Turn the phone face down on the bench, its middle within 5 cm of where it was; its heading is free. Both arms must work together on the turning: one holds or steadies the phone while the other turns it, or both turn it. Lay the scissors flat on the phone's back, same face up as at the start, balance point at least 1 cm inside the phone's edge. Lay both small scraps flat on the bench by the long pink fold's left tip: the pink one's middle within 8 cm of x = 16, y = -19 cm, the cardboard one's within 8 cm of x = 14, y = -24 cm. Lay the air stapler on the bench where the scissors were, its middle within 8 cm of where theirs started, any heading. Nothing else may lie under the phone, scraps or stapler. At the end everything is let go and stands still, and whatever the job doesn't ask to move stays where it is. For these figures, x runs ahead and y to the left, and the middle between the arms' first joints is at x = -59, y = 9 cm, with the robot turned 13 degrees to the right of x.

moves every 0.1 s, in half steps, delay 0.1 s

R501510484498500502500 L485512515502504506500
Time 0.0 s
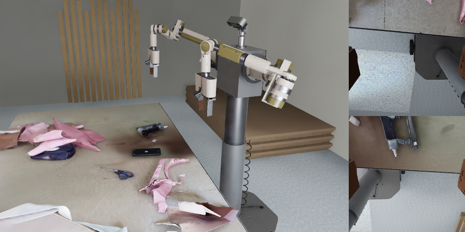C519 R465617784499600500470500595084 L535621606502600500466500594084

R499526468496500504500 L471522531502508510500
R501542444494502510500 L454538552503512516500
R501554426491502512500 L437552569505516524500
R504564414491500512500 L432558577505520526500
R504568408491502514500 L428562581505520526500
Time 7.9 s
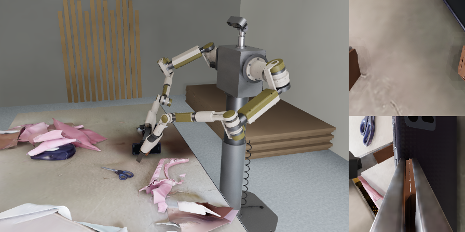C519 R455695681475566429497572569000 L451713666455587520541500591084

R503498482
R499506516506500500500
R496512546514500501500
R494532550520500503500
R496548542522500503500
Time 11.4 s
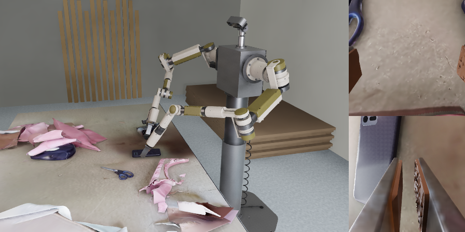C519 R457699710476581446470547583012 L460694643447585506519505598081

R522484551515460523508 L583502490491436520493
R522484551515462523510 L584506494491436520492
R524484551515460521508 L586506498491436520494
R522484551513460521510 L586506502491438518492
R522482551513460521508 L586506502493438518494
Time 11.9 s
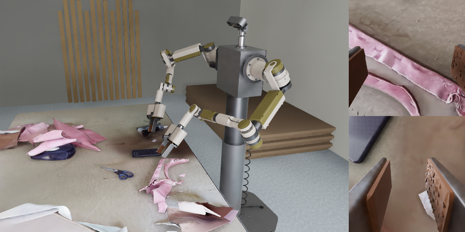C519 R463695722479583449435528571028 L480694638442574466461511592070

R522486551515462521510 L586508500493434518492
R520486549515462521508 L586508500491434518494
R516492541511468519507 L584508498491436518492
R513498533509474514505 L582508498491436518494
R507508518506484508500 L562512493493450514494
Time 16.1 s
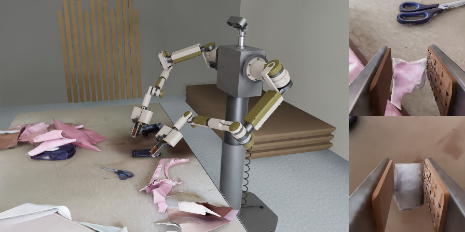C519 R436700719468587462423500564024 L469695644436556447436500577028

R412498464500532500490 L397498569498548502490
R412496462500532500490 L397498569500548502490
R414498462500532500490 L397498569500548500490
R422502464500528500490 L397496567500548500490
R429506467500526500490 L395496569500548502490
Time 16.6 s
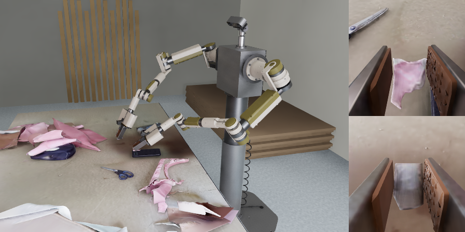C519 R410700710457587474449500586024 L439696665418555486483499599028

R445516473500518500490 L401504564498544502490
R461524476500512500490 L407512562500542502490
R475534485500506500490 L432532545500528500490
R489538487 L457550526500512500490
R494536494 L477558519
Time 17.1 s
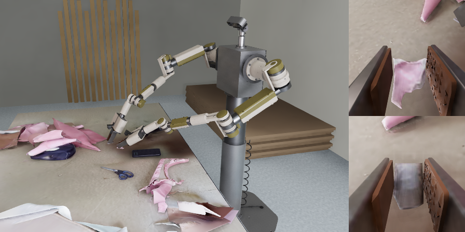C519 R397706705454586480460500592024 L416700679417554515518500598028

R496532496 L487556515
R500524496 L496542510
R502518496500500500483 L500528506
R502510498 L502514502
hold
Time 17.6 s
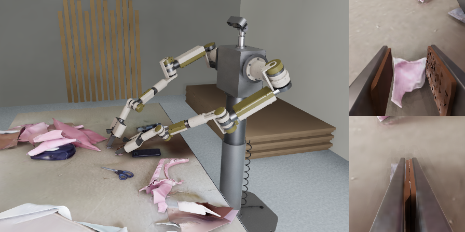C519 R396712704454586480460500592000 L413711682418554516520500598028

hold
hold
hold
L500500500500500500514
L500500500500500500514
L500500500500500500510
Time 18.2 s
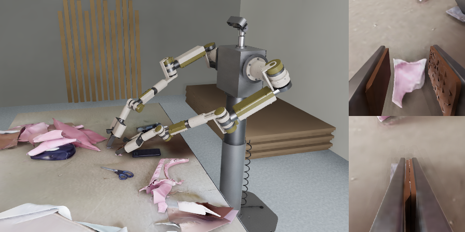C519 R396712704454586480460500592000 L414711682418554516520500598031

hold
hold
hold
R502474500 L500480500
R502448500 L500462500
R509432514500500498514 L505446488500502500500
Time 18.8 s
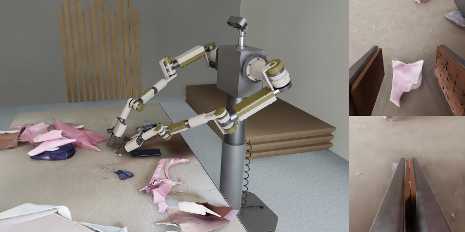C519 R397710704454587480460500592000 L414709683418555516519500598042

R523430527502498496507 L511440476498504498500
R547442556504496492506 L525454441496508494500
R569454577507494488506 L538472416496512490500
R578460588507494486513 L547480396497514488505
R580458586507494486510 L551478396497516488505
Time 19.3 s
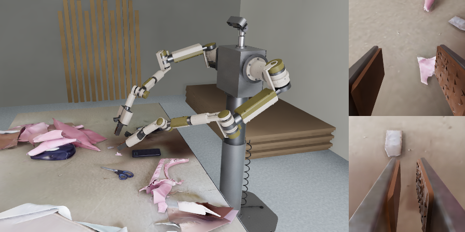C519 R410695716462591482457500590016 L421698671423560522528501596044

R582458588509494486513 L551478390495514488506
R582458586509494486510 L551478392495514488500
R580458584507494486513 L551480394497514488500
R580458586507494486510 L551478394497514488500
R582458586507494486513 L549478396497514488506
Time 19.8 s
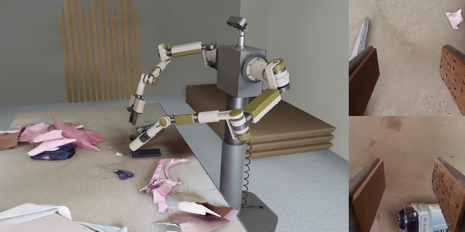C519 R433685738476596487451499587041 L435694645434569530542501591051

R582458584507494486510 L547478400496514490506
R573464575507496486511 L538484418496510492500
R565470567507496488508 L529490431496508492500
R548488548504496492506 L516500457498506494500
R532502534502498496500 L505506472500504498500
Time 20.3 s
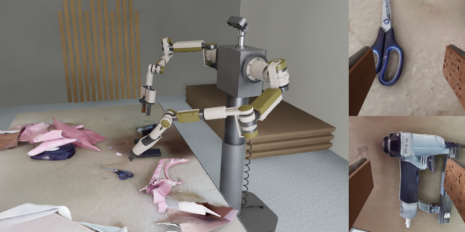C519 R452677756488599492448500585059 L445690625444576534552500585056

R519516519 L498516490
R510524508 L492520502
R504516502 L494512506
R502504500 L498504504
hold
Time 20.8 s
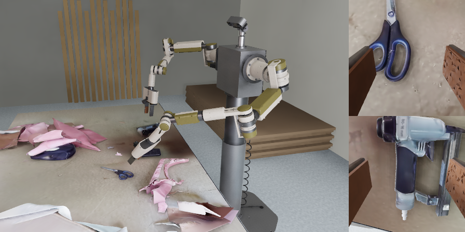C519 R456680761489599493447500585063 L445693622446576535554500584056

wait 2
R504518502498500502500 L494508504
R510538506496500504500 L490520506
R520564511496498508500 L483534513500500498483
R523580513493498512500 L477546517500500498483
R525586513494500510500 L473550523500500500481
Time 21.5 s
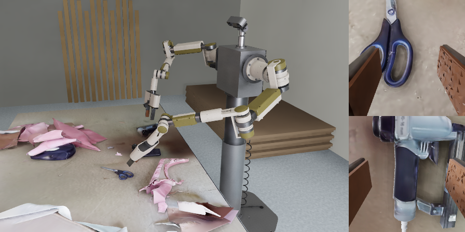C519 R458687761485598490446500584063 L443697623446577534553500585047

R523584515496500508500 L473550523500500500485
R516570509498498506500 L479542519500500500488
R508560504 L481536517500500498492
R500548498 L485530511
R498542496 L489524512
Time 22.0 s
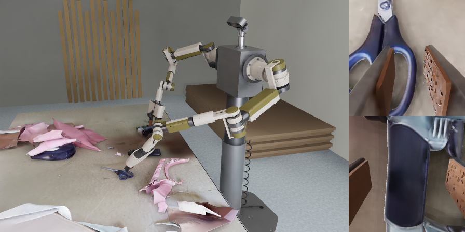C519 R461707763478597486445500584063 L436709627446577534553500585023

R498532498 L496518506
R500500500 L500500500
R500500500 L500500500
R498506500 L498502496
R502504500
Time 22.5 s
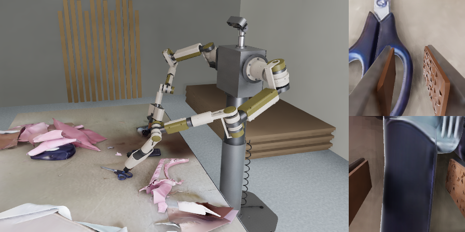C519 R461711763478597486445500584063 L435711627446577534553500585023

hold
hold
hold
R498500500500500500509 L500500500500500500510
R500500500500500500509 L500500500500500500510
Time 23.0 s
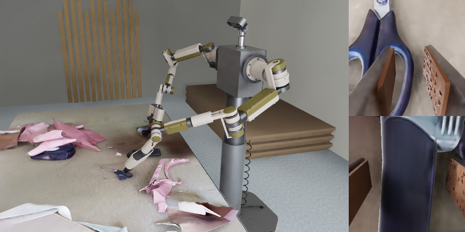C519 R461711763478597486445500584066 L435711627446577534553500585026

hold
hold
hold
hold
R500480500 L500484500
R500460500 L500468500
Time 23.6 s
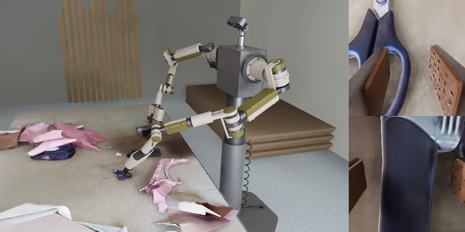C519 R461711763479597486445500584071 L435711628447577534554499584032

R496432498 L510448492500500502505
R494410498500500498500 L519434489500500502505
R484398491504500494500 L531434477498500500512
R477394487506500490500 L539440474498500500511
R477406483504500490493 L537454474500500502511
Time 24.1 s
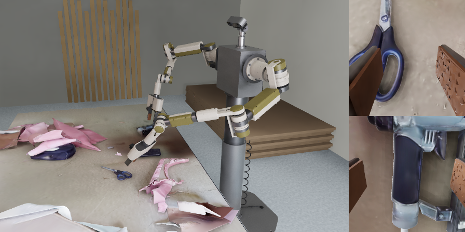C519 R461691763483598489445500584071 L440697626446577534554500584046

R479422485504500492493 L533462478500500502508
R487450487504500494500 L521480487500500500506
R490470490504500496500 L508496492
R496498496 L500510500
R500518500 L494516504
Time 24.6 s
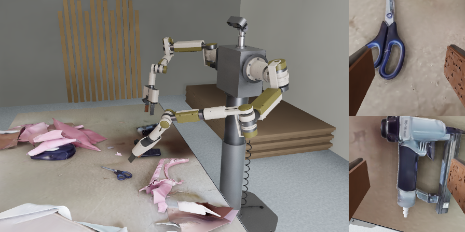C519 R457677760489599493446500584066 L446691622446577534554500584058

R504516502 L494510504
R502506502
hold
hold
R504518502498500502500 L494510502500500500495
R510536506496500504500 L488520505500498500495
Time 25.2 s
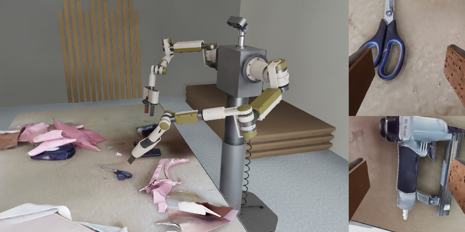C519 R457680760489599493445500584066 L445693622446577534554500584057

R517564513494500508500 L477536511500496500484
R521582515491502512500 L469546515500496500485
R525586517494502510500 L467550519500496500481
R523584517496500508500 L467550519500496500485
R514572511 L473546517500498500488
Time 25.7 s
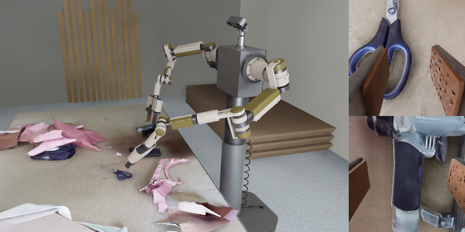C519 R460697762480597487446500584066 L438703624444577532551501586032

R508562506498500502500 L477538515502498500492
R500550500 L483530513
R498544500 L487526511
R496530496 L494518506
R500522498 L498514502
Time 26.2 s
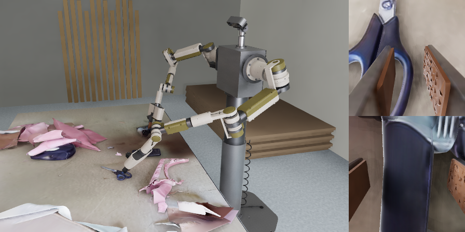C519 R461710763478596485446501584066 L433712627444576532550500587023

R500510500500500500460 L500508500500500500478
R500504500500500500460 L500502502500500500478
R500500500500500500460 L502500502500500500487
R500500500500500500460 L502502500500500500488
R500500500500500500460 L502502500500500500488
